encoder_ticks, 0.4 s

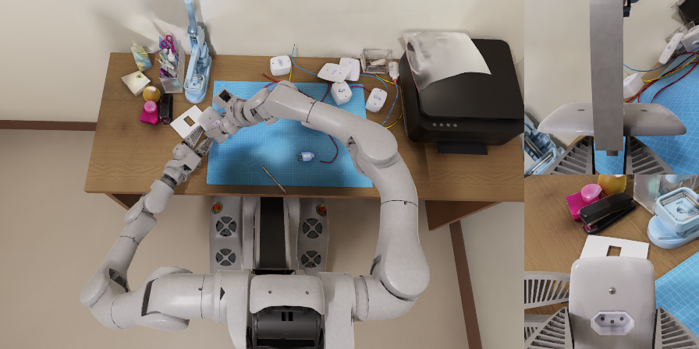R joints 0 -10 -94 -71 96 -49 -6, 580 203 112, 25 51 -82, 83 -55 -9, 84. L joints 100 51 15 -90 -7 -26 -2, 581 227 87, 87 -48 -11, -45 -68 -58, 31. Camera -15 55 1252, 34 -1 -94, 1 -100 2
2048,1937,982,1240,3144,1491,1979,84,3184,2632,2214,1019,1965,1747,2030,31

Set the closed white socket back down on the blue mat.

2050,1927,978,1227,3140,1490,1982,77,3302,2683,2147,973,1941,1708,2058,32
